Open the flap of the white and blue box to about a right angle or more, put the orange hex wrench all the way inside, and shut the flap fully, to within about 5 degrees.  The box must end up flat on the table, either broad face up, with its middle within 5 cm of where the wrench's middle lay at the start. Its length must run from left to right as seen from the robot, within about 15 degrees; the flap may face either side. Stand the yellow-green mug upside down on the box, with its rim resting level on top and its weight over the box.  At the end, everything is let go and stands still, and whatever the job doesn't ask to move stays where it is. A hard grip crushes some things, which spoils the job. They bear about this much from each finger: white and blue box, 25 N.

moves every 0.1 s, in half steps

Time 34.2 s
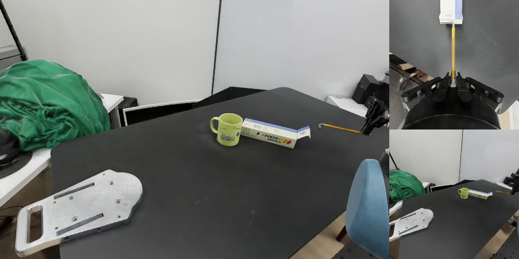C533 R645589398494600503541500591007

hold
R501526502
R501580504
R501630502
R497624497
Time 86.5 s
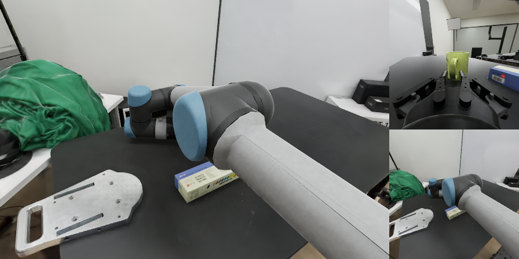C533 R520607417600505504504500400032

R507496502
R507496502
R505496503
R507496505
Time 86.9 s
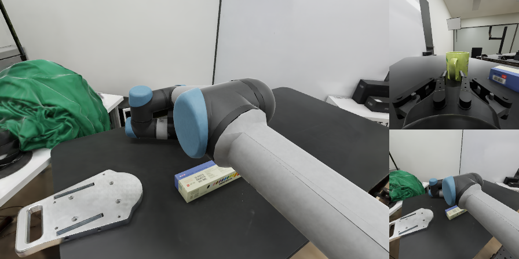C533 R521607417600505504504500400032

R508496504
R505496503
R504496502500500500468
R503496503500500500468
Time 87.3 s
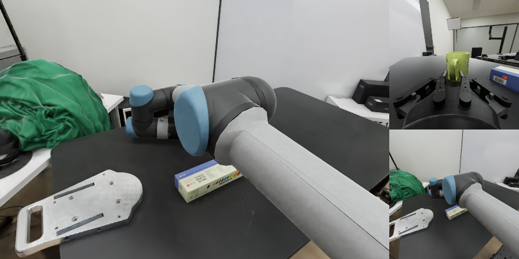C533 R522607418600505504504500400024

R503498503500500500469
R501498504501500502484
R501498502501500502484
R501500502500500500484
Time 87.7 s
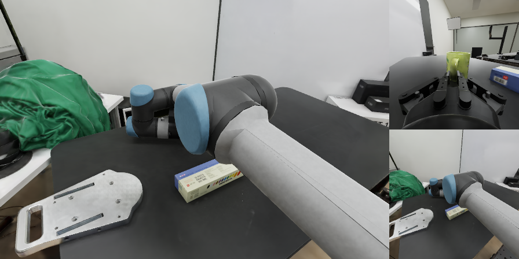C533 R522607418600505504504500400016

hold
hold
hold
hold
